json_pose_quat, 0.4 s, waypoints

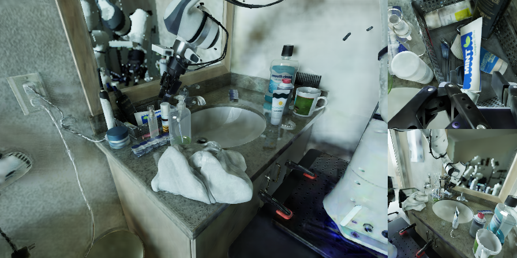R 673 81 113, 18 48 -86, 94 -35 0, 49. Camera 65 528 396, 61 -62 -50, -72 -69 -2
{"arm": {"position": [0.673, 0.081, 0.113], "rotation": [0.149, -0.793, -0.549, -0.217], "gripper": 0.049}}

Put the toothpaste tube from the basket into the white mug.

{"arm": {"position": [0.685, 0.089, 0.048], "rotation": [0.149, -0.790, -0.557, -0.212], "gripper": 0.048}}
